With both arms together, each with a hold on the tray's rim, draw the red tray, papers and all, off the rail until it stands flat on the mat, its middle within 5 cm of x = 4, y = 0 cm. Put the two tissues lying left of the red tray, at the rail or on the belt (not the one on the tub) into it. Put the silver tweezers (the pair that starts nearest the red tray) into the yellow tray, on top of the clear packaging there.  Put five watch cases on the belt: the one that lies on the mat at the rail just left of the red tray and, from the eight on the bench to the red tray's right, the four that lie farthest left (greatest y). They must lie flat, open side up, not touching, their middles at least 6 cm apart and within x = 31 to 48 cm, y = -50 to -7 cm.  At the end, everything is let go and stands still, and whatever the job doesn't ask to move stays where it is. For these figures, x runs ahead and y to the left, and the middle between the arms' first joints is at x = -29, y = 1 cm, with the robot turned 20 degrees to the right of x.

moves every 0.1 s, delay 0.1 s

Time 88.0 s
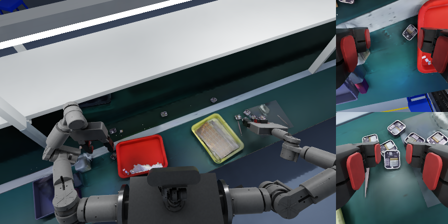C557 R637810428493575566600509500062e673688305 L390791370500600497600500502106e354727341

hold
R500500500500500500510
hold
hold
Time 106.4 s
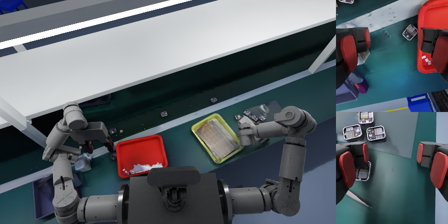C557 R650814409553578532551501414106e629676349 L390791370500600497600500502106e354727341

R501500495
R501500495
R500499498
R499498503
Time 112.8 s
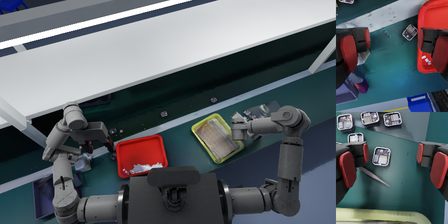C557 R636813413549582530553500415106e624676350 L390791370500600497600500502106e354727341

R500502500
R499502501
R499503500
R500503500
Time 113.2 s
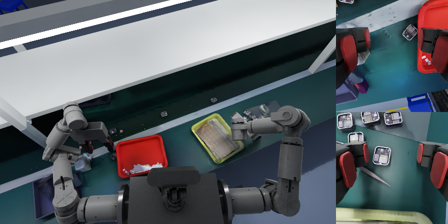C557 R636813413548582530553500415106e624676351 L390791370500600497600500502106e354727341

R500503500
hold
R499502500
R500502500
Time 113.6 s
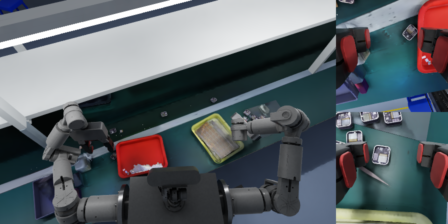C557 R636814413548582530553500415106e624677351 L390791370500600497600500502106e354727341

R500503500
R500503500
R500502500
R500502500
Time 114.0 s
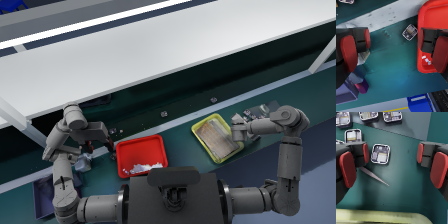C557 R636815413548582530553500415106e624677351 L390791370500600497600500502106e354727341

R499503500
R500500500
R500500500
hold
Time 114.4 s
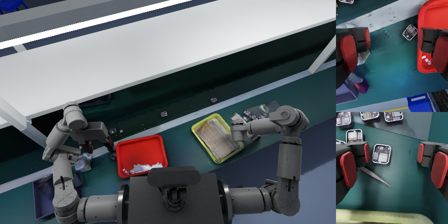C557 R636815413548582531553500415106e623677351 L390791370500600497600500502106e354727341

R499500500
R499499499
R499498499
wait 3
R498500504500500500494
R496500507500500500494
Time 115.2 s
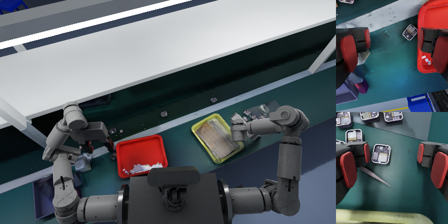C557 R636815413548582531553500415106e624677351 L390791370500600497600500502106e354727341

R495501507500500500487
R495501508500500500487
R496501507500500500487
R497501506500500500487
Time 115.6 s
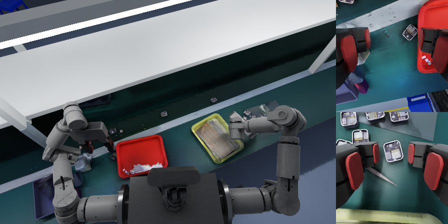C557 R634815416548582531553500415063e622678352 L390791370500600497600500502106e354727341

R498501503500500500487
R499501501500500500487
R499502500500500500487
R499502500500500500487
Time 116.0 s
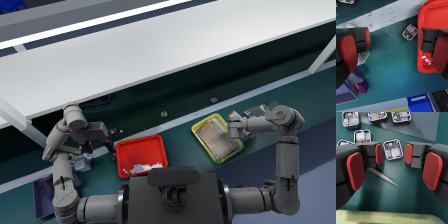C557 R633816417549582530553500415044e621679353 L390791370500600497600500502106e354727341

R499501500500500500488
R500501500500500500487
R500497500500500501492
R500492500500500500495
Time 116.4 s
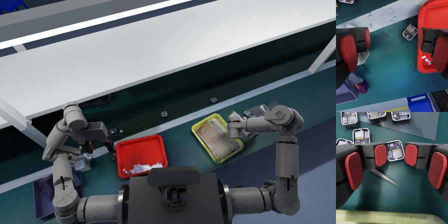C557 R633816417549582530553500415018e620679353 L390791370500600497600500502106e354727341

R500485500
R500479500
R497476502
R494476503500500500504
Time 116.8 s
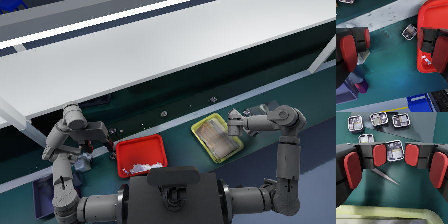C557 R632810418549582530553500415015e621676351 L390791370500600497600500502106e354727341

R496486501
R500496500
hold
hold
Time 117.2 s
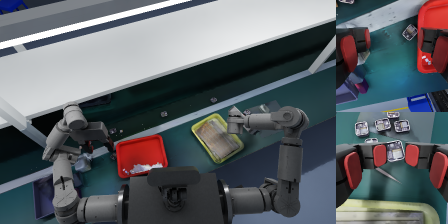C557 R631804418548582531553500415015e620673350 L390791370500600497600500502106e354727341

hold
R489501514501496501500e497500501
R459501546503485502500e484502506
R425499576505474503500e470505511
R400495589507467503500e462507512
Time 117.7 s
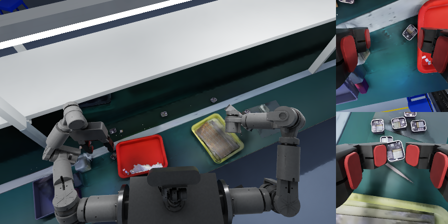C557 R620804430542582539565503424015e616673351 L390791370500600497600500502106e354727341

R401492577507469501500e464508510
R431492548505479500500e476507507
R471496518502491500500e490503502
R496499503
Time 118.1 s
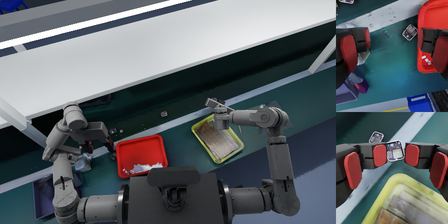C557 R584801456522578558588510453014e604676354 L390791370500600497600500502106e354727341

hold
hold
hold
R485503505500495499500e495503502
R446511518500481498500e484511506
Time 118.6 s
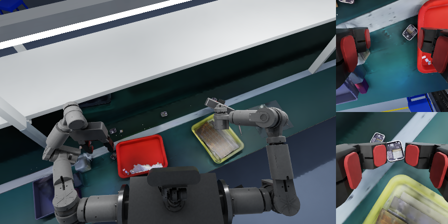C557 R584801457522578559588510454014e602677355 L390791370500600497600500502106e354727341

R400519527501465496500e474521510
R366523522502455495500e467528511
R357524506503452495500e466530509
R374518493505458496500e471525505
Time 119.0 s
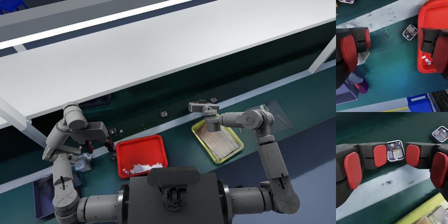C557 R540809463493576564600504506014e593684358 L390791370500600497600500502106e354727341

R416510488504473498500e480517502
R466504493502490499500e492507501
R495501499
hold
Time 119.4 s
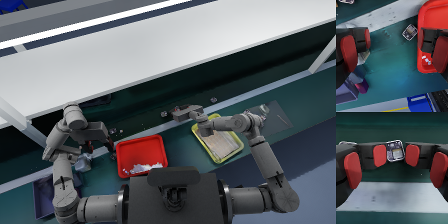C557 R510815457474575561592501539013e585691359 L390791370500600497600500502106e354727341

hold
hold
R501499500500500500540
R500499500500500500540
R500496500500500500540
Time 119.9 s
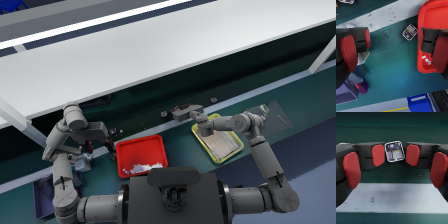C557 R510814458474574562592500538035e585691359 L390791370500600497600500502106e354727341

R500492500499500500540e509501501
R500485500500500500540e511498501
R499480500500500500528
R503478501500500500511
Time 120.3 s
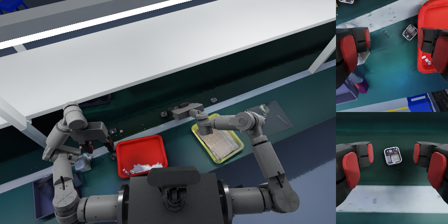C557 R510809458475574562592500538101e588690359 L390791370500600497600500502106e354727341

R504478499
R504487501e509496499
R502496501e506503501
hold
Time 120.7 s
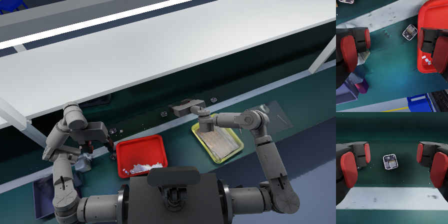C557 R511801460474574562593500538106e590685358 L390791370500600497600500502106e354727341

hold
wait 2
R509501502499503500500e501500500
R533504507498511500500e504500500
R564508511497521500500e508500501
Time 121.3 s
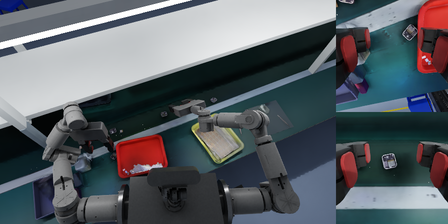C557 R514802460477575562594501535106e591686358 L390791370500600497600500502106e354727341

R593510510496530501500e513499501
R614509504496537501500e516499501
R628508493496542500500e518500500
R636505480497545500500e519500500
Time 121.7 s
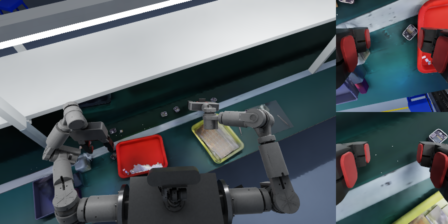C557 R555806464506578562599502488106e596686358 L390791370500600497600500502106e354727341

R634500466499545499500e521499499
R623496455501543498500e520500499
R605493451501538497500e517500499
R585491451501532496500e514500499
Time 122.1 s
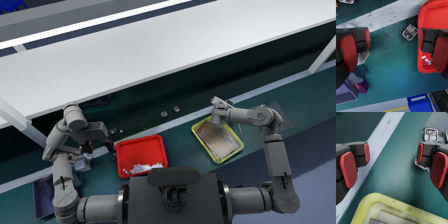C557 R611805452543578545572501430106e604686358 L390791370500600497600500502106e354727341

R561492459501524496500e510501499
R535494475501514498500e507500499
R513498490501505499500e504499499
hold
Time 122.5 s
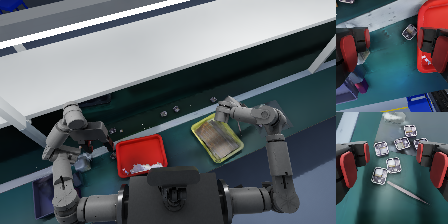C557 R634803438558575531547500412106e608686358 L390791370500600497600500502106e354727341

hold
hold
hold
R499503500
R498506500500501500500
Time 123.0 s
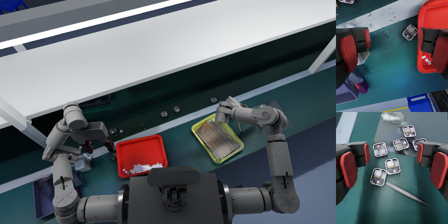C557 R634803438558575531547500412106e608686358 L390791370500600497600500502106e354727341

R498507500500502501500
R499507499
R499506499
R499505499500501500500
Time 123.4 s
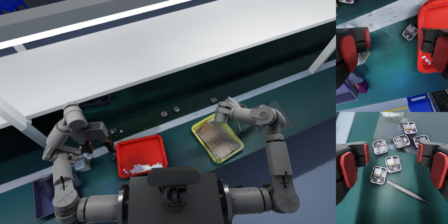C557 R633806438558576530546500411106e608688359 L390791370500600497600500502106e354727341

R499505500
R499505500
R499504500500501500500
R499503500
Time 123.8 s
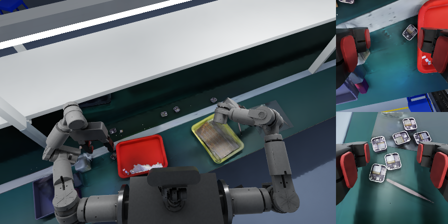C557 R632808438558576529545500411106e607690359 L390791370500600497600500502106e354727341

R499503499
R500503499
R500503500
R500502500
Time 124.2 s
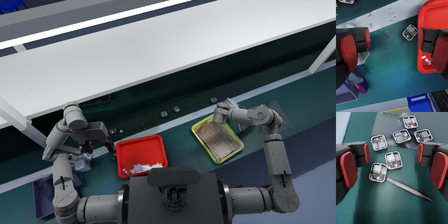C557 R632809437558576529544500410106e606691360 L390791370500600497600500502106e354727341

R500502500
R499502500
R500502500
R500503500
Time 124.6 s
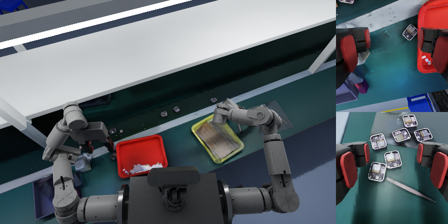C557 R632810437558576529544500410106e606691360 L390791370500600497600500502106e354727341

R500503500
R500502501
R500502501
R499503500
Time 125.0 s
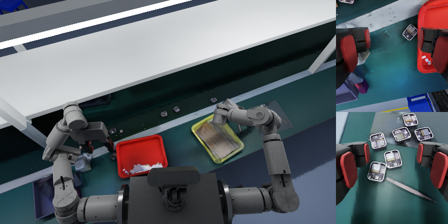C557 R632811437558576529544500410106e606692360 L390791370500600497600500502106e354727341

R499502500500501500500
hold
hold
hold
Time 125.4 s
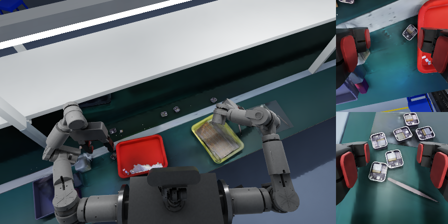C557 R632811438559576529543501410106e605693360 L390791370500600497600500502106e354727341

hold
R501501499
R500502499
R501502500
R501502500
R500502500
R500502499
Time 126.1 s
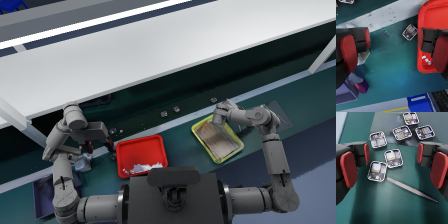C557 R632812438559576529543501410106e605693361 L390791370500600497600500502106e354727341

R501502499
R501502500
R500502500
R500502500499500499500
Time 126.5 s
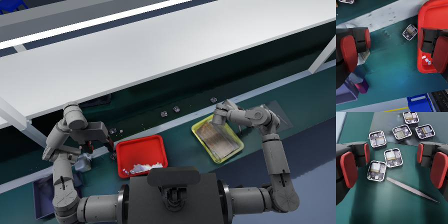C557 R632813437559576529543501410106e605694361 L390791370500600497600500502106e354727341

R500502500
R500503499
R501502500
R501503500
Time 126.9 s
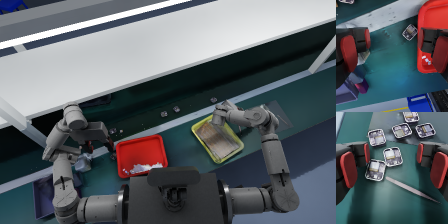C557 R632814437559575528544499410106e605695361 L390791370500600497600500502106e354727341

R500503500
hold
R500502500
R500502500
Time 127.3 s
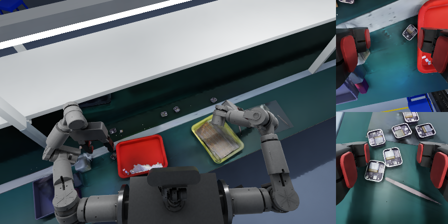C557 R633815437560575528543500410106e605695361 L390791370500600497600500502106e354727341

R500502500
R500502500
R500503500
R500500500
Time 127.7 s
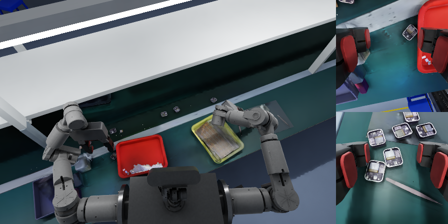C557 R633815438560575528543500410106e604696361 L390791370500600497600500502106e354727341

R500500500
hold
R500499500
R499499499
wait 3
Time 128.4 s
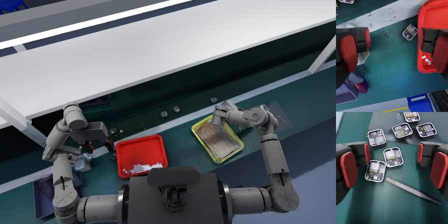C557 R633815438560575529543500410106e604696361 L390791370500600497600500502106e354727341

R500499500500500500493
R500498500500500500493
R500499500500500500487
R501500500500500500487
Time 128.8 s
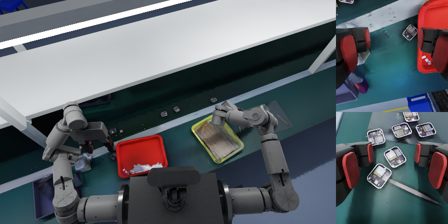C557 R633815437560575528543499410081e604696361 L390791370500600497600500502106e354727341

R500501500500500500487
R500501500500500500487
R500502500500500500487
R500502500500500500487
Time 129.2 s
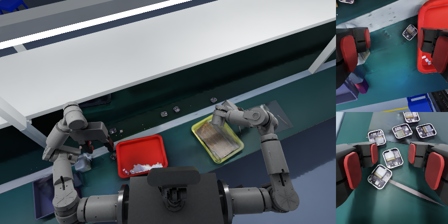C557 R633815438560575528543500410058e604696361 L390791370500600497600500502106e354727341

R500502500500500500487
R500501500500500500487
R500501500500500500487
R500501500500500500492
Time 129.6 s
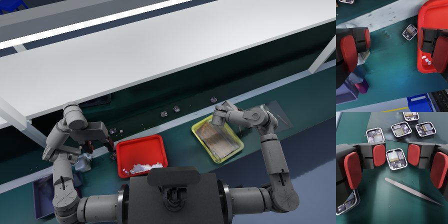C557 R633816437560575528543499410027e604696361 L390791370500600497600500502106e354727341

R500496501501500500491
R500493500500500500493
R500485500500500500495
R500479500500500500495
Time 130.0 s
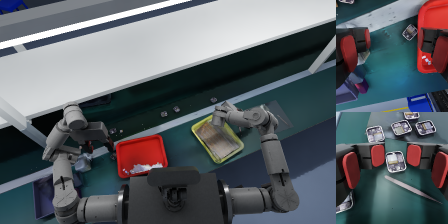C557 R632815436559576528544499410018e604695361 L390791370500600497600500502106e354727341

R498476501500500500495
R495476503500500500514
R496487501500500500495
R500496500500500500495
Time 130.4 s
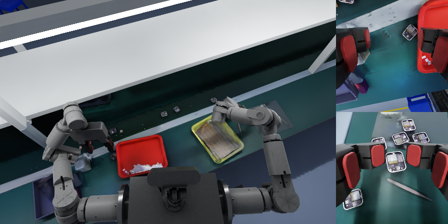C557 R632805437559575528544499410018e605690360 L390791370500600497600500502106e354727341

R500500500500500500495
R500501500500500500514
R500501500500500500495
R487502509500496501495e496504501
R452506532500486502495e487512504
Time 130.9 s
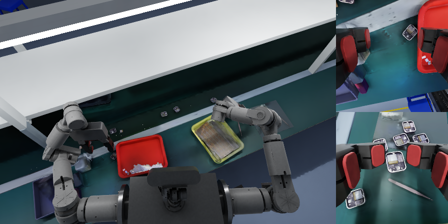C557 R631804438559575529544499410018e604690360 L390791370500600497600500502106e354727341

R411510553500474504514e477521506
R382511560500467505496e471526506
R382506552501468503500e470527504
R400502538502474502500e473524502
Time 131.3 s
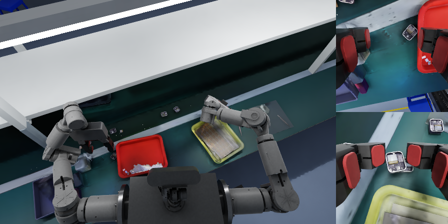C557 R591808457540578548575502434017e596697361 L390791370500600497600500502106e354727341

R436499521502484501514e484515500
R476501506500494501496e494506500
R497500501
hold
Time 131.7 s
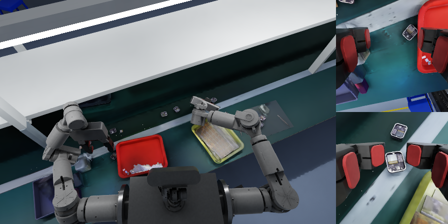C557 R567808464528578556587505450017e589703361 L390791370500600497600500502106e354727341

R500501500500500500514
R500501500500500500496
R488502504501496499500e496505500
R458505513501487498500e486517499
R428510519502479497514e475529497
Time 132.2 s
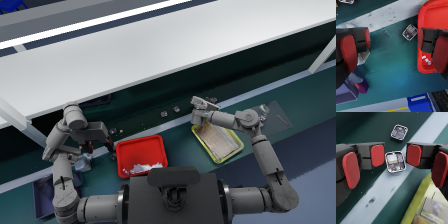C557 R565808466527577558589504454017e587705361 L390791370500600497600500502106e354727341

R413513518503475497496e470534494
R427512512502478496500e474530493
R452509503501486497500e481520494
R481505500501495499514e493508497
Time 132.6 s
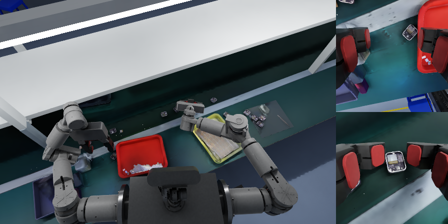C557 R534813470511575565599501483017e577716358 L390791370500600497600500502106e354727341

R498501500500499500496
hold
hold
R500500500500500500514
